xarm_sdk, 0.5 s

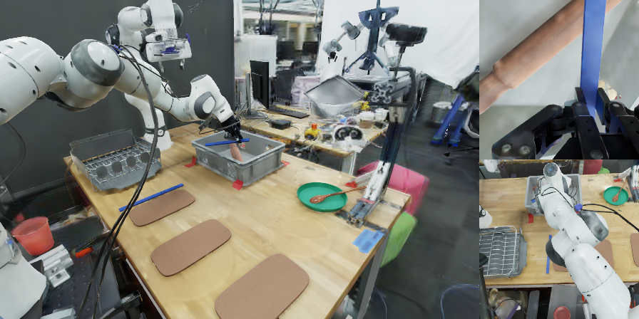R 810 336 153, 51 -1 -86, 76 48 44, 18. Camera 219 -526 546, 51 75 -43, 81 -58 -5
arm.set_servo_cartesian([810.3, 336.1, 153.4, 153.1, 14.7, 114.9])
arm.set_gripper_position(172)

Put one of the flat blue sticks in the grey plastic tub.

arm.set_servo_cartesian([818.1, 334.6, 97.4, 152.3, 15.4, 112.9])
arm.set_gripper_position(2)
